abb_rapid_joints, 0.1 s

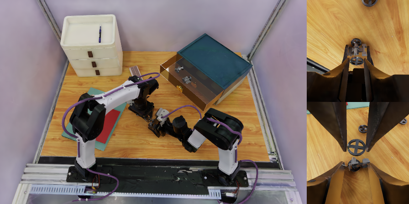R joints 49 111 25 71 -10 -4, 251 26 26, 48 84 -26, 87 -50 2, 45. L joints -38 112 87 -66 0 -98, 266 49 69, -1 1 -100, 86 -51 -1, 24. Camera -164 1 957, 51 2 -86, 3 -100 -1
T_ROB_R: MoveAbsJ [49.0,111.1,25.0,70.7,-10.4,-4.0], vmax, fine, tool0;
T_ROB_R: g_MoveTo 44.9;
T_ROB_L: MoveAbsJ [-38.5,112.0,87.0,-65.6,0.0,-97.8], vmax, fine, tool0;
T_ROB_L: g_MoveTo 24.4;

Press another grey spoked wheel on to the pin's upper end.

T_ROB_R: g_MoveTo 39.0;
T_ROB_L: MoveAbsJ [-40.2,110.2,84.8,-64.0,-0.1,-100.3], vmax, fine, tool0;
T_ROB_L: g_MoveTo 17.8;
